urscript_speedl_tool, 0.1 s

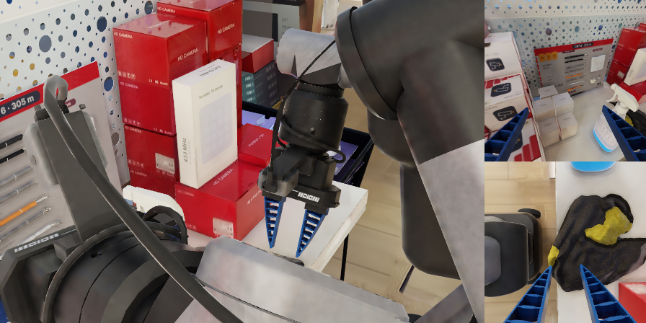R 66 537 731, -18 94 -28, -88 -3 47, 39. L -161 299 410, -58 26 77, 79 -2 61, 101. Camera 616, 0 48 88, 100 0 0

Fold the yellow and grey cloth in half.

speedl(in_tool([0.005, -0.008, 0.014, 0.04, -0.12, -0.06]), a=5) # right
rq_move(158) # right
speedl(in_tool([0.000, 0.000, 0.000, 0.00, 0.00, 0.00]), a=5) # left
rq_move(0) # left
